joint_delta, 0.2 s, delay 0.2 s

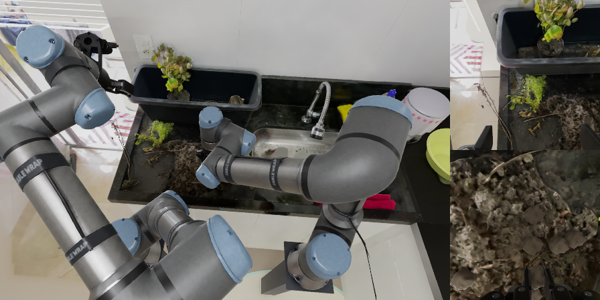R joints -28 -103 -116 -50 90 70, 356 72 71, 0 0 -100, -15 -99 0, 17. L joints -45 -52 -109 -86 70 42, 372 359 443, 50 2 -86, -2 -100 -3, 88. Camera -159 -3 993, 54 3 -84, 7 -100 1

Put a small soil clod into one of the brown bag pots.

R477575622303501418490
